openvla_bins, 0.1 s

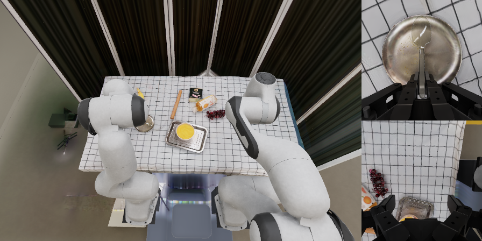R 298 6 953, 1 47 88, -2 88 -47, 85. L -277 -7 1282, 6 49 87, -42 80 -42, 8. Camera 1162, 0 -47 -88

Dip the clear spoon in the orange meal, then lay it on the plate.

128 128 128 128 128 128 255 128 128 128 128 128 128 7
